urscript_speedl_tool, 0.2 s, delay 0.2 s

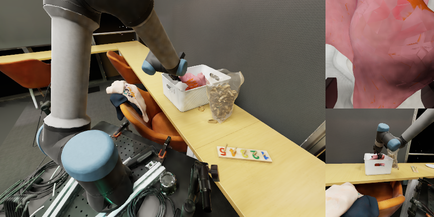R 120 358 814, 56 77 29, -49 60 -64, 72. Camera 536, -2 61 79, 100 3 0

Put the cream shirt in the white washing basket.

speedl(in_tool([-0.004, -0.014, -0.032, -0.06, -0.01, 0.02]), a=5)
rq_move(0)
